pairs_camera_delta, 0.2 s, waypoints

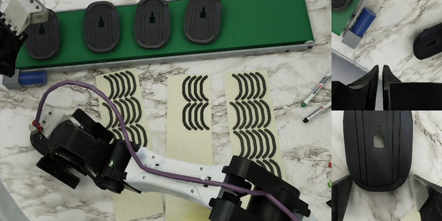R -200 92 888, -60 -13 79, 53 -80 28, 87. L -322 -89 821, 28 22 93, 66 66 -35, 8. Camera 852, -9 -38 -92

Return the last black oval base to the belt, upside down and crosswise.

R: position x=+5 y=+3 z=-4 rotation rx=-0.4 ry=+0.2 rz=+0.0 grip=+1 | L: position x=+1 y=+0 z=-1 rotation rx=+0.0 ry=-0.2 rz=-0.2 grip=-1
